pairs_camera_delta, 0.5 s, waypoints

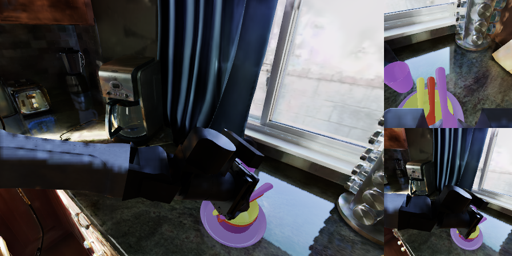R 112 173 424, 78 25 57, 43 43 -79, 19. Camera 490, 2 -88 -47

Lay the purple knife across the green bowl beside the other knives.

position x=+11 y=+34 z=+31 rotation rx=-0.3 ry=+1.5 rz=+2.0 grip=-19
